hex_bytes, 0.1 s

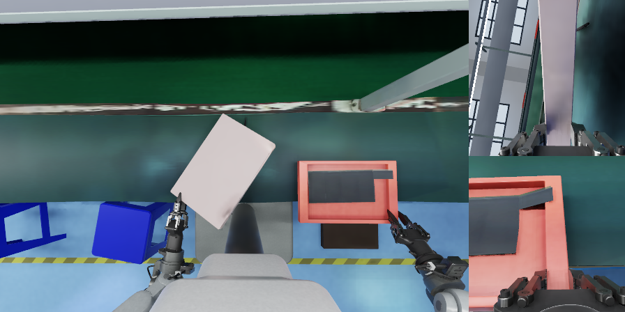R 504 797 -171, 0 82 57, 100 1 0, 28. L -204 776 -117, 12 15 98, 19 97 -17, 30. Camera 849, -4 100 2, 100 4 0

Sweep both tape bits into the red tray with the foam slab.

87381084D800800800FFF79E81275E86C776830FFF
